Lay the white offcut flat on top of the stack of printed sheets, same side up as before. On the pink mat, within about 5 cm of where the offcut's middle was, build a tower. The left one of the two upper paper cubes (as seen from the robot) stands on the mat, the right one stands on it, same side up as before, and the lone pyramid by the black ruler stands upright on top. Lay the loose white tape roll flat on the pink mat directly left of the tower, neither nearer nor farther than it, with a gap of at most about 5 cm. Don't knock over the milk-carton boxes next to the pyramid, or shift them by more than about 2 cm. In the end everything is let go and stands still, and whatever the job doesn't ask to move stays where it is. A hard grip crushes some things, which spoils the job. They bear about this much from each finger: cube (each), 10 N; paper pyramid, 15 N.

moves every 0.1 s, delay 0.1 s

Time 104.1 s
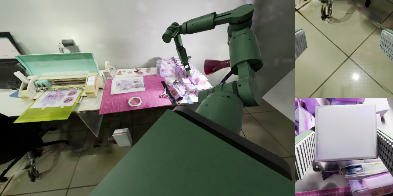C544 R583608432547588503506500400060e592513380 L327701249444569546565503576086e429641156 E451546

R434500503505485498500e456488504
R407507493505478497500e437487503
R391518476503473497500e425491500
R387531455500471498500e421497496
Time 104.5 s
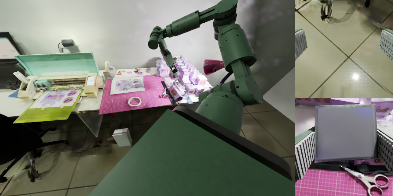C544 R545612429545586524537506407060e569510380 L327701249444569546565503576086e429641156 E451546

R397541436497472499500e424504491
R417544427495475500500e433509488
R442537433494481500500e449510488
R469523456496488499500e469508492
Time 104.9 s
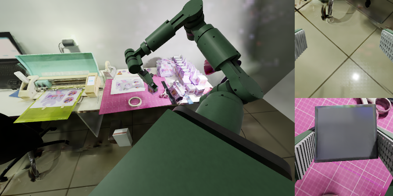C544 R508629400534588533567501426060e544511377 L327701249444569545565503576086e429641156 E451546

R489509483498495499500e487504497
R498502497
hold
hold
